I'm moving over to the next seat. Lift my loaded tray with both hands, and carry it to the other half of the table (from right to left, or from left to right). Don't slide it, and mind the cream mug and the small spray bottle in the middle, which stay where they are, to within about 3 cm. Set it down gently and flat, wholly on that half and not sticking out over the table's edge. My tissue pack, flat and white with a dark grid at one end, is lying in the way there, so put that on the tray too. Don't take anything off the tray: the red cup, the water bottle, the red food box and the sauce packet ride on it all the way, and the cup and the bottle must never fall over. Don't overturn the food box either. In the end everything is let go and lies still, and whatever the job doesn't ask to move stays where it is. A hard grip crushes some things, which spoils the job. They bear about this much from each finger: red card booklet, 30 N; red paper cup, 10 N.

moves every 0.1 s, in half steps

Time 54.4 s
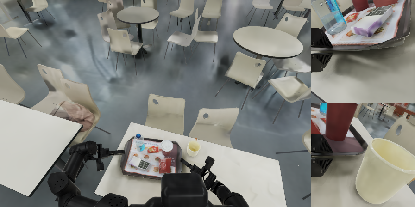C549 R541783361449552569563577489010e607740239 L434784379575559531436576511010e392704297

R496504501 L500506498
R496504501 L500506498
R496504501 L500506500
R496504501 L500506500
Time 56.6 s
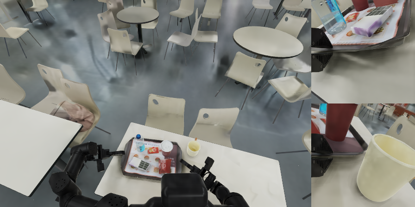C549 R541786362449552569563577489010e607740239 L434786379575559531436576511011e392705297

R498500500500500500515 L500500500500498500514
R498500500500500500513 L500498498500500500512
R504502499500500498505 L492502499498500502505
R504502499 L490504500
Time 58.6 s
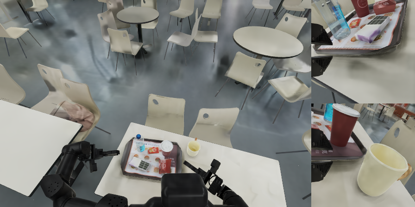C549 R546777354449552569564576489023e612733231 L426777375575559531436576510023e389699293

hold
hold
hold
hold
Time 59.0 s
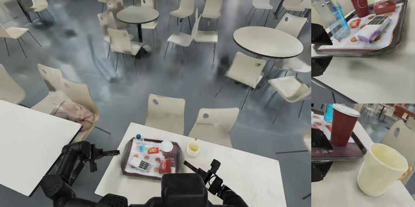C549 R546777354449552569564576489023e612733231 L426777375575559531436576510023e389699293

hold
hold
hold
hold
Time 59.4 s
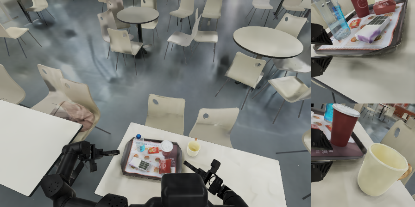C549 R546777354449552569564577489023e612733231 L426777375575559531436576510023e389699293

hold
hold
hold
hold
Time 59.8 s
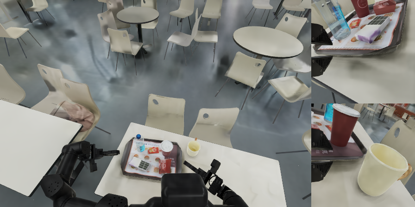C549 R546777354449552569564577489023e612733231 L426777375575559531436576510023e389699293

done
